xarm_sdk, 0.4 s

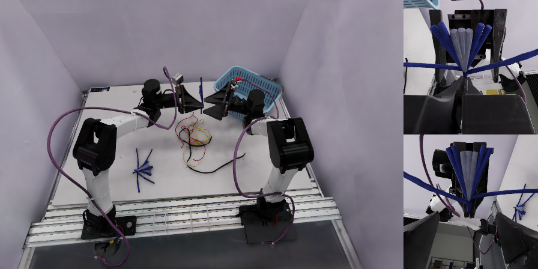R 370 -105 258, 37 93 8, 18 2 -98, 81. L 374 -80 257, 7 -100 -1, -18 -2 98, 3. Camera -186 -46 864, 57 -4 -82, -8 -100 -1
right.set_servo_cartesian([369.9, -105.2, 257.7, -85.2, -9.3, -22.5])
right.set_gripper_position(794)
left.set_servo_cartesian([374.3, -80.4, 256.9, 90.4, -10.5, 4.2])
left.set_gripper_position(31)

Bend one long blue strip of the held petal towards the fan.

right.set_servo_cartesian([387.5, -91.6, 260.4, -91.5, 2.6, -24.8])
right.set_gripper_position(800)
left.set_servo_cartesian([374.2, -80.4, 256.7, 90.5, -10.4, 4.2])
left.set_gripper_position(0)
